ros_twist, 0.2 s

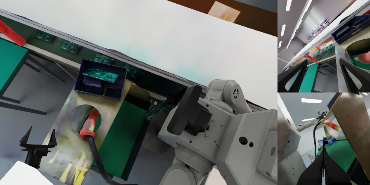R 187 -140 204, 50 81 30, 83 -36 -42, 2. L 631 353 573, 44 -89 -10, -68 -26 -68, 89. Camera 244 141 1275, 13 -23 -96, -86 -51 0

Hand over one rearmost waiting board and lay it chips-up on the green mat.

right_twist: {linear: {x: 0.000, y: 0.000, z: 0.000}, angular: {x: 0.00, y: 0.00, z: 0.00}}
right_gripper: {position: 0.000}
left_twist: {linear: {x: -0.064, y: -0.126, z: -0.008}, angular: {x: -0.17, y: 0.13, z: -0.12}}
left_gripper: {position: 0.090}
